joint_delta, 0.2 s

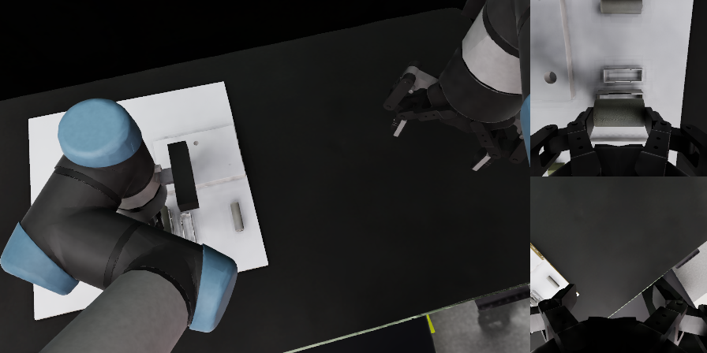R joints -205 -117 116 -90 -89 17, 334 -251 306, 1 1 -100, -67 -74 -2, 85. L joints -216 -84 129 -134 -90 55, 419 108 69, 0 0 -100, -100 3 0, 55. Camera 149 4 760, 40 -11 -91, -26 -96 0

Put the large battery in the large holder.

L503504504488496497460
